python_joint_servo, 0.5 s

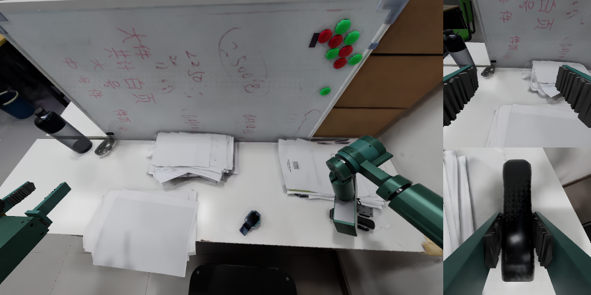R joints -62 95 83 -44 -23 95 136, 374 -326 35, -18 -51 -84, -94 33 0, 29. L joints 117 99 -91 -120 26 27 -24, 354 466 285, 92 0 -39, 1 -100 3, 80. Camera 257 55 634, 53 7 -85, 5 -100 -4
right.servo_j([-1.075, 1.651, 1.448, -0.760, -0.404, 1.658, 2.375])
right.gripper.move(0.029)
left.servo_j([2.040, 1.723, -1.591, -2.097, 0.456, 0.477, -0.412])
left.gripper.move(0.080)

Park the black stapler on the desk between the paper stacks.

right.servo_j([-1.121, 1.621, 1.392, -1.108, -0.378, 1.951, 2.286])
right.gripper.move(0.016)
